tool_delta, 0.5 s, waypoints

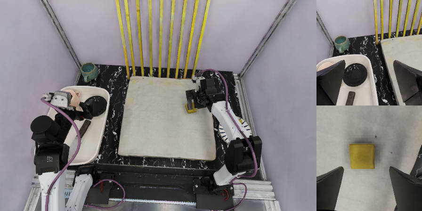R 226 832 482, -14 82 56, 97 0 23, 80. L -296 595 362, 17 2 99, 98 6 -17, 87. Camera 985, 2 87 49, 100 -2 0

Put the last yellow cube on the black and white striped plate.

R497495515500501499501 L500500500500500500500
